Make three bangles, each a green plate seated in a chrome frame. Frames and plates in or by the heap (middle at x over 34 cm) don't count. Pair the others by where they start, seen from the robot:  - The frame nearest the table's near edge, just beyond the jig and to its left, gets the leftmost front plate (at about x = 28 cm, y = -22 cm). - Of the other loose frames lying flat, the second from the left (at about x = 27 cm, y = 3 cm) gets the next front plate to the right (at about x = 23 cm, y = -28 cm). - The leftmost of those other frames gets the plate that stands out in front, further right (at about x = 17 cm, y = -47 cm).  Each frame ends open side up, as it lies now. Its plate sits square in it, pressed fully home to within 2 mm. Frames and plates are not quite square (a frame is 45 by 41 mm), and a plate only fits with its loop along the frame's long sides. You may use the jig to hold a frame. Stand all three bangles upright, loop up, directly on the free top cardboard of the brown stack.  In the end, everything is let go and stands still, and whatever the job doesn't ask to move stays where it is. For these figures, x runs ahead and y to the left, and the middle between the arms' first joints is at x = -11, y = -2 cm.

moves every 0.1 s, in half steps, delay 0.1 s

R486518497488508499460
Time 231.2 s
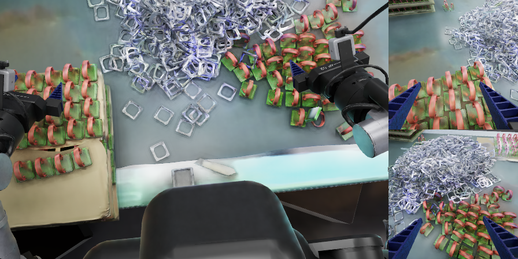C580 R561722336468558575593503537104e603695226 L405723318513558580599499484104e406710207

R472538495474516497460
R452548493466520498460
R451554493460524498460
R449558492460522498469
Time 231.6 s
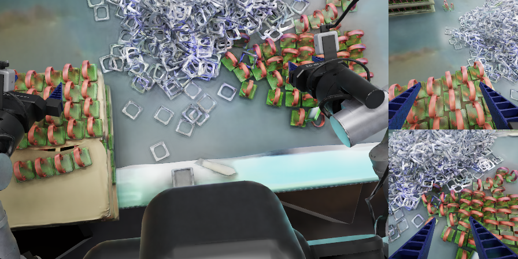C580 R555731334479573565597508522050e598698238 L405723318513558580599499484104e406710207

R448558494460522496486
R451560491458524495500
R451558493458526497500
R453560491458526497500e439480580
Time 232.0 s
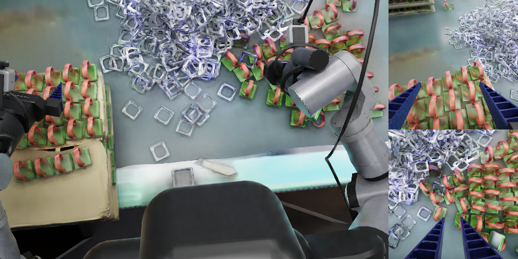C580 R545743332490590542599510501028e586699256 L405723318513558580599499484104e406710207

R453560491458526495500e439472576
R459560491458526493500
R455558489458524495500
R467546490466520496500
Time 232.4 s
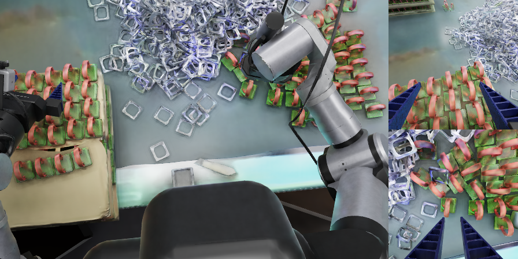C580 R535756330498599515598505480028e572695271 L405723318513558580599499484104e406710207

R477534493474516497500e454466539
R488516497488508499500e483476522
R502504502
hold
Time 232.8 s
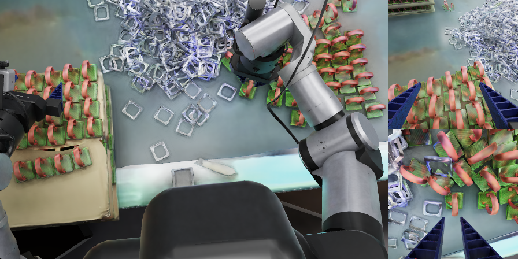C580 R531761329500600500596500471028e562690277 L405723318513558580599499484104e406710207

hold
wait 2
R506518503
R510534503500502500500
R508536499
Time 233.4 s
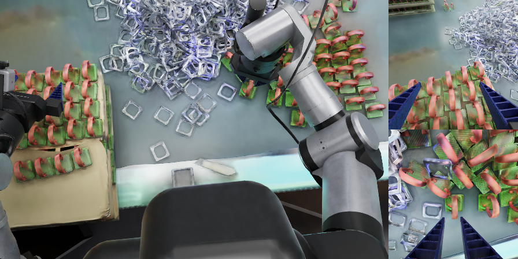C580 R531764330500600501596500471028e562691277 L405723318513558580599499484104e406710207

R502530496
R500518498
R502512498e506492505
R502504500500500500472e506492505
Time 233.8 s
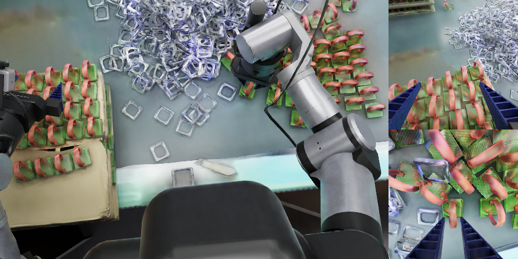C580 R531769329500600500596500470028e561691277 L405723318513558580599499484104e406710207

R504500500500500498472
R500500500500500500486
R500500500500500500490
R500500500500500500490
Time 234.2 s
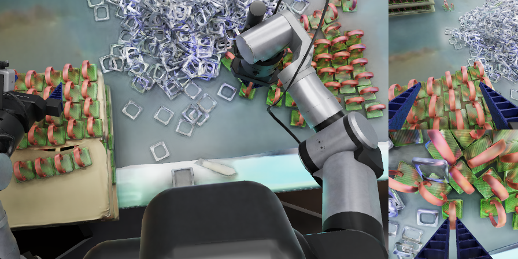C580 R532769329500600500596500470012e562691277 L405723318513558580599499484104e406710207

R500500500500500500490
R500478500
R500458500
R492436497500496500490
R487424489500494500490
R469440470502490502490e528482505
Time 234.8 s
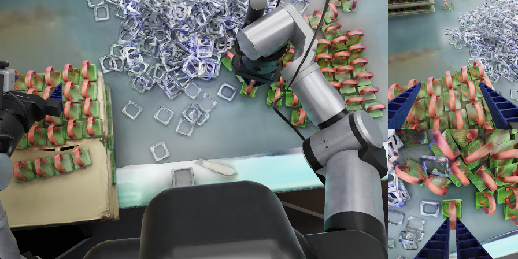C580 R531760328501600499596499472011e564689278 L405723318513558580599499484104e406710207

R457462453502486502490e526488501
R443490429502480498490
R431506414500478498490
R424522403498476500490
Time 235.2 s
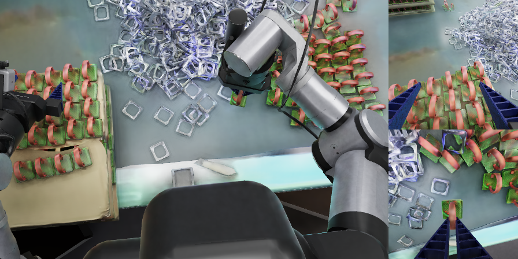C580 R521753317500600500598500481011e567688278 L405723318513558580599499484104e406710207

R424528405500478500490e489514493
R429532410500480500490e488504501
R438530421500478500490
R454534441500484500490
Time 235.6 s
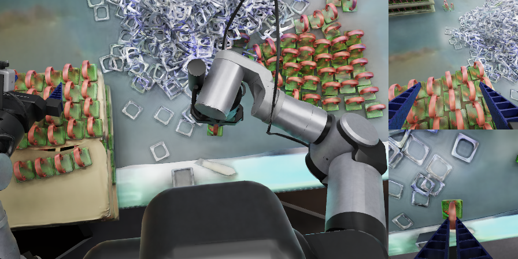C580 R506759298500600500600500496011e564692276 L405723318513558580599499484104e406710207

R470540461500490500490
R486538478e497492508
R493532487e503484512
R504522500
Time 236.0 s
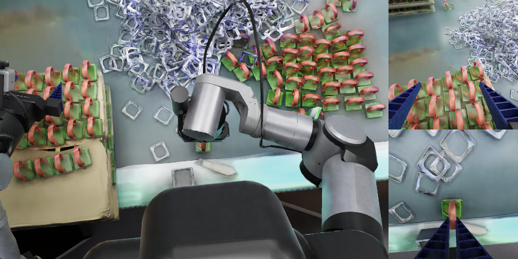C580 R500765291499600499600501502011e561694275 L405723318513558580599499484104e406710207

R502518498
R500510500
R500504498e499494506
hold
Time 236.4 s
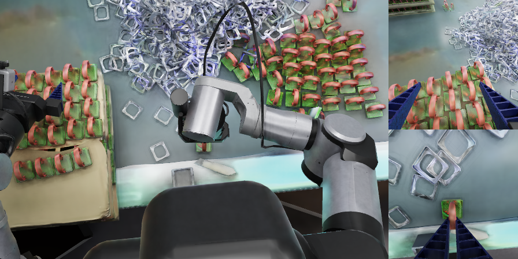C580 R500769291500600500600500502011e561693275 L405723318513558580599499484104e406710207

hold
hold
R500502500500500500516 L523502494494498501460
R500502500500500500516 L543504489488498501460
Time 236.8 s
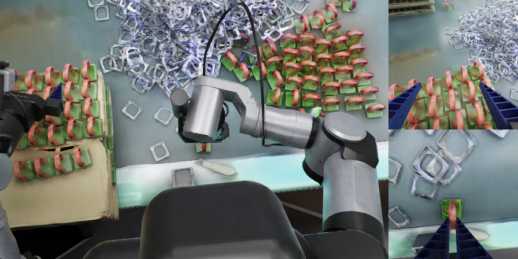C580 R500769291500600500600500503013e561693276 L406723318512559580599499485097e406710207

R500484500500500500513 L581504481482500500460
R500464500 L599506475478498502460
R503448506500502500500e511462525 L616504472475500503469
R509442509500504500500e517454530 L618506473474498503485
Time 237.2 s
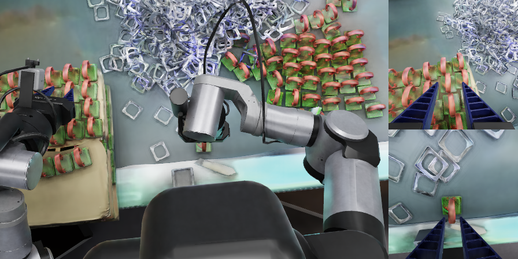C580 R501764290500600499600500502026e562691277 L421725313510571570599498489037e409711214

R528458523504504500500 L617514475474498503500
R541476529502506500500 L616520472474500501500e497476582
R560494539500510500500 L616534470472500501500e445436595
R573506548500512500500e557472498 L608550469469498507500
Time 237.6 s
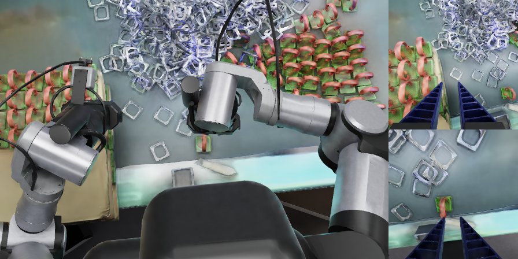C580 R508757295500600500600500498026e568684280 L446729307508584554600495493028e412709231

R587512556500514500500e561470495 L606560469469500509500
R592512560500514500500 L606564469469500507500e544462591
R592512558500516500500 L604568469467496505500
R592512558500516500500 L606568471467496505500
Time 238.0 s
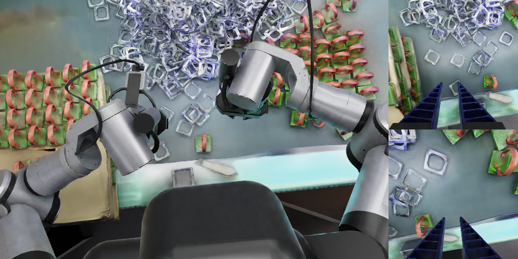C580 R525759307500600500599500489026e579679278 L468742300504594534600497497028e414699250

R588512556500514500500 L604568469467496505500
R587512556500516500500 L602568471470496503500
R571510546500514500500 L589560473472494503500e583482533
R562508539500510500500 L575552478475494503500e571472534
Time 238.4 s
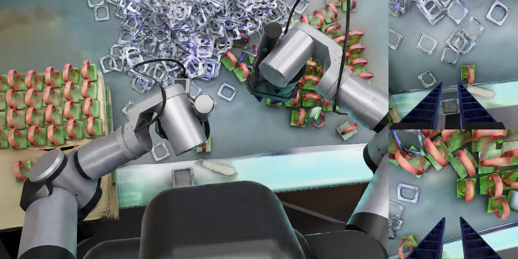C580 R543762318500600500598500479026e586677276 L490756293502599511600498501028e434699259

R541506527500506500500 L549536491485498504500
R530504519500506500500 L533524490490498503500
R513502509 L515512496494498501500
R504500504 L504504498e499488510
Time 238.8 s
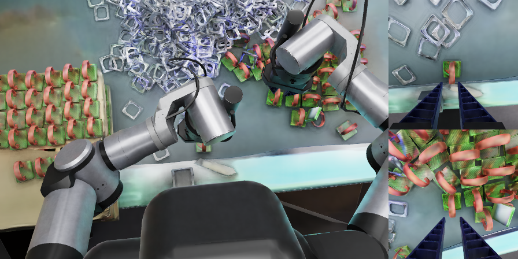C580 R551763323500600500597500475026e587676276 L500762291500600501600500503028e444696262

Le493488509
L498500504
hold
hold
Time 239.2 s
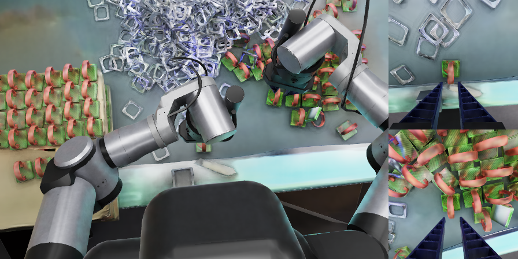C580 R551763323500600500597500475026e587676276 L501762291500600500600500503028e444694263

R498514502500494500500 L500518498500502500500
R496530504500488500500 L501534494
R498532500500492498500 L501536492
R502526498 L500528496e493484513
R502518498 L500516500e490476521
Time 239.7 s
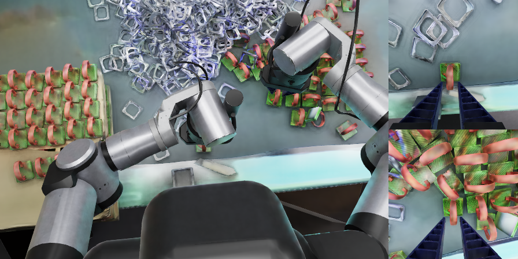C580 R550767324500600500598500480026e585678276 L501768290501600500600499502028e444695263

R504512498 L491508507
R502506498498500500474 L498504502500502500473
R502504496498500500474 L498502500500502500473
R502502498500500500487 L498500500500500500486
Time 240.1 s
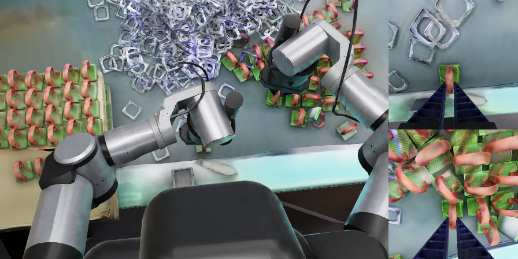C580 R550769324500600500598500480013e584679276 L501770290500600500600500501013e444693265

R502500498500500500489 L498500500500500500490
R502500498500500500490 L500500500500500500490
R502500498500500500489 L500500498500500500490
L500474498500496500490
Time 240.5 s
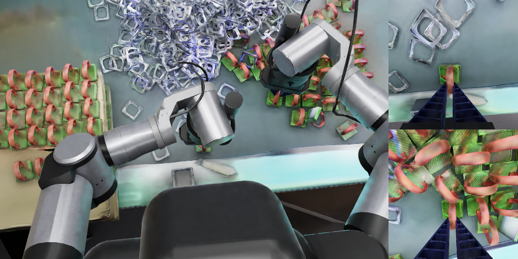C580 R550769324500600500598500480012e584679276 L501770290500600500600500501011e443692265

L500450500500490500490
L494432501502482500490e477460528
L484428496500478500490e467454529
L451454489502476500490
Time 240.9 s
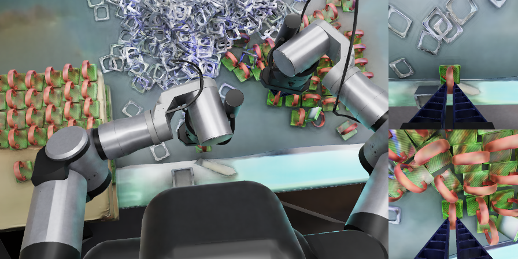C580 R551769324500600500598500480012e584679276 L500760289500600499599500512011e439689267

L426482476502472500490
L409500464500468500490
L407500464500468498490e396488475
L427502472500476500490e417476485
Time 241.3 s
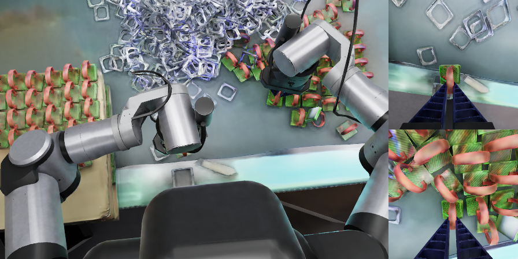C580 R551769323500600500598500480012e584679276 L484756284500600500594500534011e424688265

L452502481502486502490
L483500490
L494500497
hold
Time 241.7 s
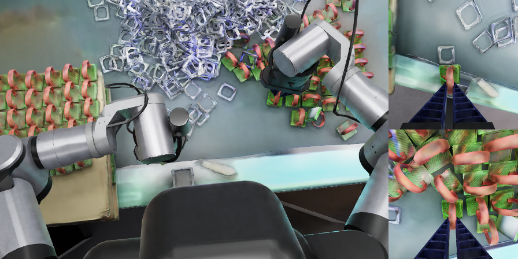C580 R551769323500600500598500480012e584679276 L476756281500600500590500543011e413685263

hold
L484516514
L469534527
L470550521498496500490
L485556508
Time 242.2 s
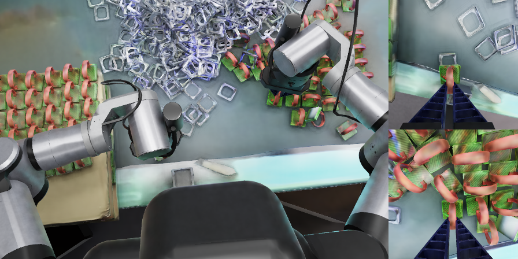C580 R551769323500600500598500480012e584679276 L472760284500600501590500543011e412686261

L494544501
L498530498
L500518500
L500514500
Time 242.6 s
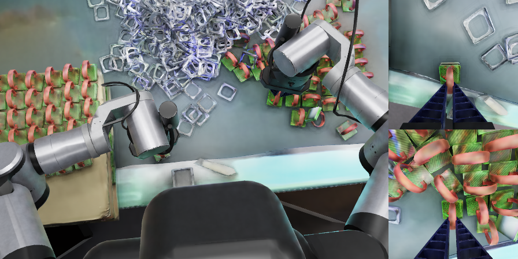C580 R551769323500600500598500480012e584679276 L471768285500600500590500544011e412688260

L498510498
L498508496
L498506496
L498508496
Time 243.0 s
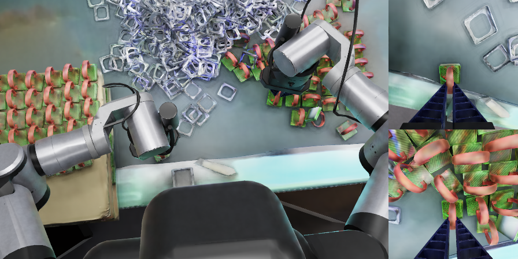C580 R551769323500600500598500480012e584679276 L471769284500600500590500544011e412689259

L498506496
L498506496
L498506496
L498506496
L498506496
L498506496
L498506496
L498506496
R500488500 L498484496
R500476500 L498462496
R498458502 L492424495
R496448502 L487402491
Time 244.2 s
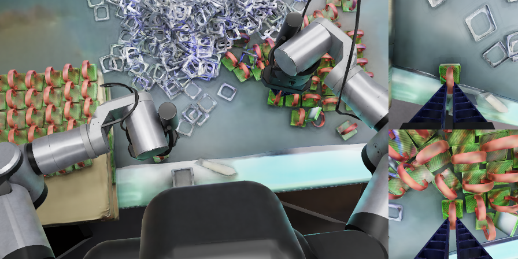C580 R551766323500600500598500479011e585677276 L470764283500600499590500544011e410686260

R488446497500490500490 L479388486504506500490
R483448490500484500490 L474380477502510500490
R468460482500480500490 L469380474502512500490e457412509
R460472476502480500490 L463382474504512498490e453402503
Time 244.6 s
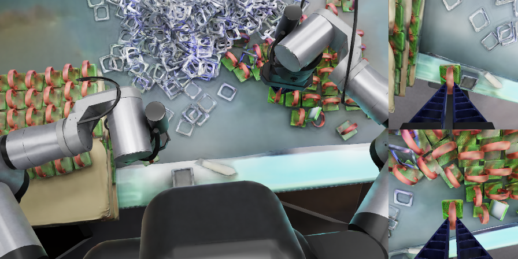C580 R548756322500600499599500486011e587673277 L465741278500600499591501540011e403676261

R446486464500478500490 L441402469504512500490
R440496459500474498490 L421422463502512500490
R431502454500470500490 L402456457502512500490
R429504452500470500490 L390480454502512500490e410420386
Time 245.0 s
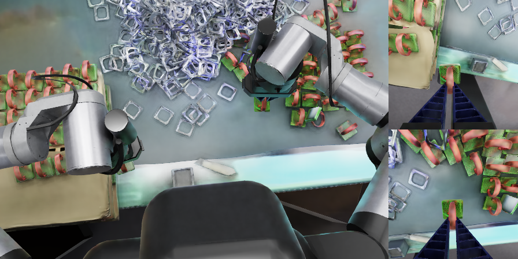C580 R536753314500600500600500503011e585673278 L451723271500600500595500532011e390659254

R429508452500470498490 L391494450500510500490e423414373
R429512452500470498490 L392500454500508502490
R431516454500470500490 L398504455498508502490
R431518454500472500490 L400502457500508500490
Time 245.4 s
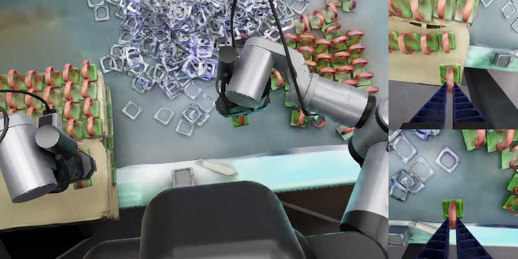C580 R521755305500600500597500524011e577677281 L429721262500600500597500523011e377641228

R433520454500472500490 L400502457500508500490
R435522455500472500490 L396502455498506502490
R446524462500474498490 L396506455498506502490
R453524469500478498490 L394508456500504502490
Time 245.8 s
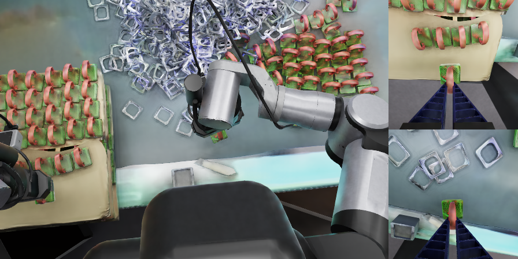C580 R507759295500600500590500543011e567681282 L408722253501600501599499515011e380619207

R468526480500484498490e467502505 L417530465498502502490
R477528485500488500490e477502504 L440548475498502502490
R491526493500492500490 L471554485
R496526496 L487552493
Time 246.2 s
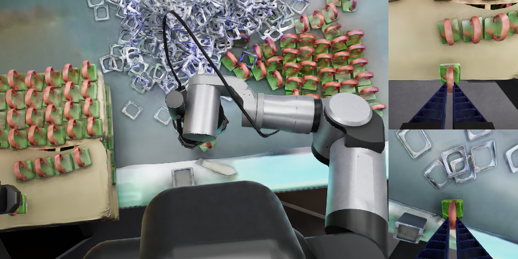C580 R501764291500600500585500552011e561683283 L393728247500600500599500511011e384613203

R500522498 L498544496
R500516498 L500536498
R500514500 L500526500
R502514500 L498518500
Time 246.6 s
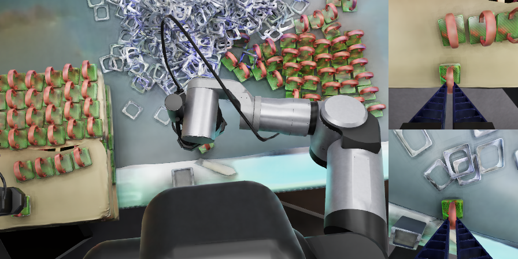C580 R500768291499600500585501553011e560684282 L393737247500600500599500511011e381618206

R502508500 L498508500
hold
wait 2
R500502500500500498516 L500502500500500500517
R500502500500500498516 L500502500500500500517
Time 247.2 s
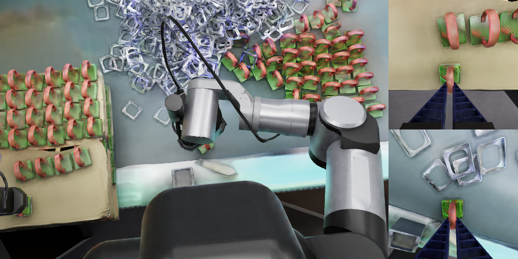C580 R500769291500600500585500553013e560685282 L393738247500600500599500512013e380619207

R502502500500500500513 L500500500500500500513
hold
hold
hold
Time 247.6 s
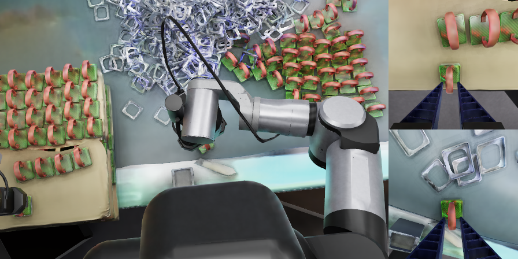C580 R501770291500600500585500552026e559685282 L393738247500600500599500512027e380619207

hold
R498482500 L500478500
R498464500 L500456500
R506448503502510500500 L509444507502498500500
R512440503502518500500 L523444511502496500500
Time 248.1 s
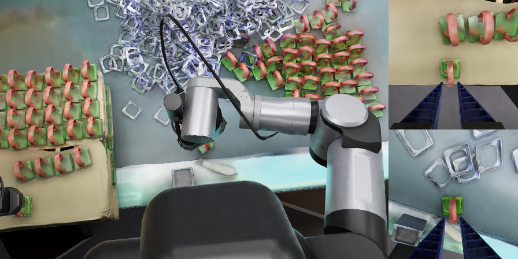C580 R501765291500600500586500551026e561683282 L393733247500600500599500513027e382616205

R532456505500520500500 L552466522500496500500
R549474507500524500500 L577488532500494500500
R576492506500532500500 L598498541502494498500
R588502506500536500500 L604500543502494500500
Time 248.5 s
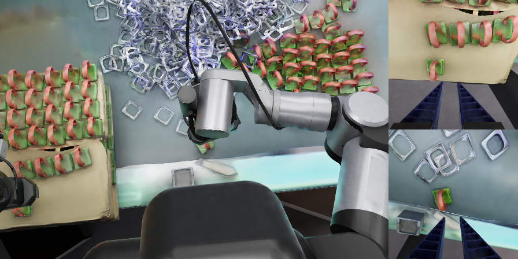C580 R509757292500600500593500536026e569679282 L405727251500600500598500519027e381620208

R596506506498540500500 L606500544500494500500
R596506506500542500500 L606498546502494498500
R600506509500542500500 L603498547502494498500
R600506507500542500500 L604500545502494500500e531622620
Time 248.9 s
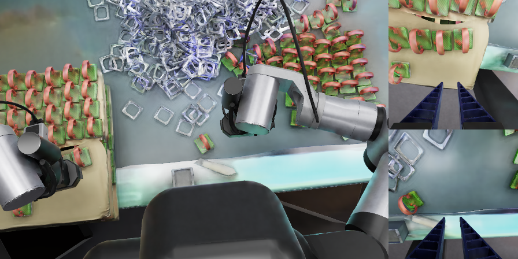C580 R529758294500600500600500507026e587677275 L426727260500600499596500527027e376642225

R600506509500542500500 L607508548502494500500e555604625
R598506507500542502500 L613514549502492498500
R600506507500542500500 L610530546500490500500
R604508507498542498500 L608542546500490500500
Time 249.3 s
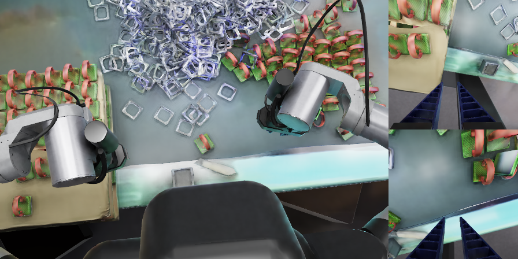C580 R549760296500600500597500477026e601671265 L449730270500600500594500534027e387663250

R602508509498542500500 L602554541500490500500e590532576
R603506511500544500500 L598564541500490502500e592522564
R603506511500544498500 L596568543500488502500
R606508509500544498500 L598568541500488502500
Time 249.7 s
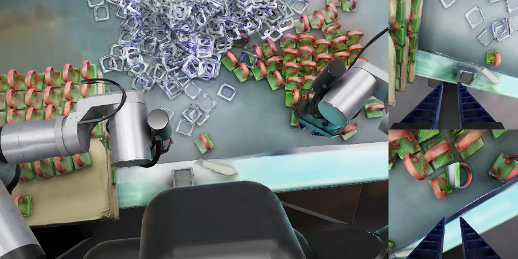C580 R570761298500600500586500449026e610664256 L471742278500600500591499541027e407672265

R604508509500542500500 L596568541500488502500
R602506509500542500500e518490468 L596568541500488500500
R587504509500536498500e511498475 L580560537500488500500
R574504506500530498500 L567552531500490502500
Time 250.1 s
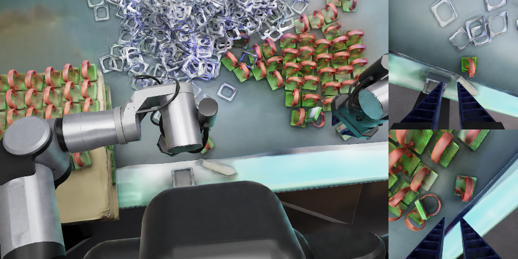C580 R590762299500600500567500426026e614660250 L491756287501600500587499549027e427680271

R552502506500522500500 L548536523500494502500
R538502504500516500500 L533524516500496500500
R518500504500508500500 L513510509
R508500501 L504502504
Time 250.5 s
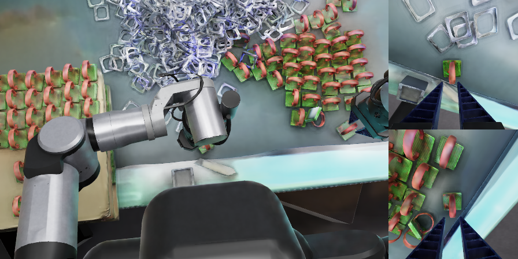C580 R599763300500600499557500418026e615660248 L500763290500600500585500552027e438683271

hold
hold
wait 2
R500514504 L504516498
R500528504502498500500 L506532497
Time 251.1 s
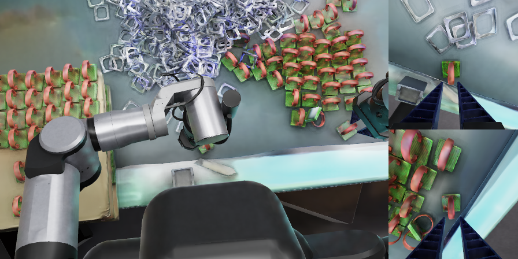C580 R600764301500600499556500417026e615660248 L501763291500600500585500552027e439683271

R502530502 L503534492
R502524498 L498526496
R502514498 L498516500
R502508498 L498510500
